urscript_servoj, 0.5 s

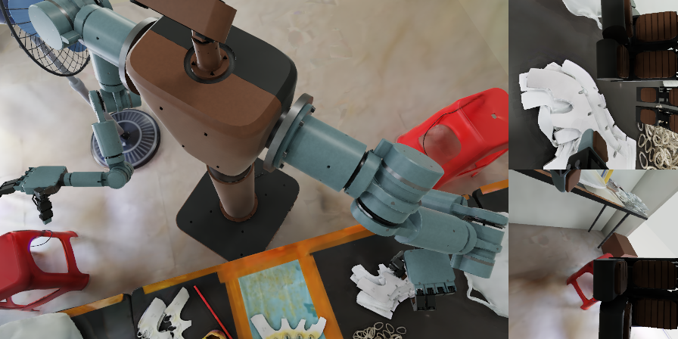R joints 110 -90 30 39 -67 -101 -18, 461 -442 90, 65 24 -72, -24 96 10, 145, tips -79 -43 124, -125 -204 91, -101 -217 86, -14 -82 62, 5 -92 53. L joints -44 -31 -27 99 80 -120 41, 35 661 70, -4 19 -98, 53 83 14, 57, tips -74 73 109, -82 139 115, -59 152 113, -12 82 61, 8 92 53. Torso joints 163. Base. Camera 260 254 1034, -29 -18 -94, -53 85 0
servoj([1.9236, -1.5644, 0.5173, 0.6787, -1.1646, -1.7691, -0.3125]) # right
rq_move(1) # right
set_thumb([-0.079, -0.043, 0.124]) # right
set_index([-0.125, -0.204, 0.091]) # right
set_middle([-0.101, -0.217, 0.086]) # right
set_ring([-0.014, -0.082, 0.062]) # right
set_little([0.005, -0.092, 0.053]) # right
servoj([-0.7725, -0.5371, -0.4793, 1.7241, 1.3965, -2.0898, 0.7183]) # left
rq_move(156) # left
set_thumb([-0.074, 0.073, 0.109]) # left
set_index([-0.082, 0.139, 0.115]) # left
set_middle([-0.059, 0.152, 0.113]) # left
set_ring([-0.012, 0.082, 0.061]) # left
set_little([0.008, 0.092, 0.053]) # left
set_torso([0.163])
set_base([0.000, 0.000, 0.0000])

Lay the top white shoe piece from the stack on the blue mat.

servoj([-0.7839, -0.5519, -0.5003, 1.6701, 1.3764, -2.0481, 0.6825]) # left
rq_move(152) # left
set_ring([-0.012, 0.083, 0.061]) # left
set_base([0.000, 0.000, 0.0001])
